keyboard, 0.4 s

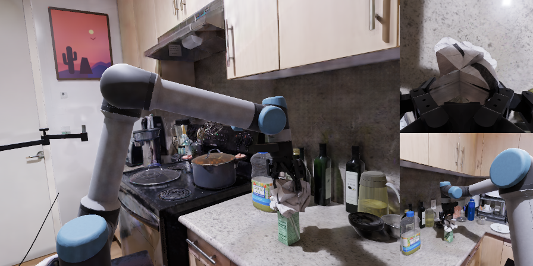R 270 293 811, 7 99 -12, -46 14 88, 78. Camera 473, -1 11 99, 100 7 0

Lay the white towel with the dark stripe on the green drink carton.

> f3 s1
